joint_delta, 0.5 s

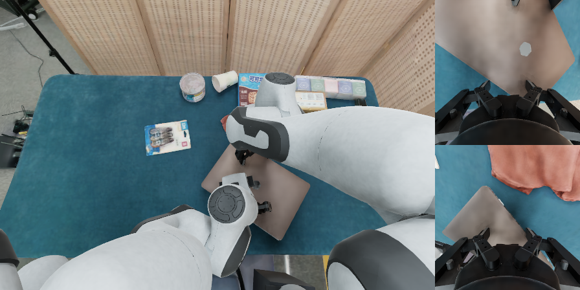R joints 15 17 2 -130 7 130 -58, 440 -100 76, -29 1 -96, 40 -91 -14, 85. L joints -47 4 -11 -158 -41 176 -77, 264 -90 76, 9 -24 -97, 25 -93 26, 85. Camera 173 3 832, 37 3 -93, 11 -99 1

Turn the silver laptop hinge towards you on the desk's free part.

R501446500415589555645501 L563450483471380460827501
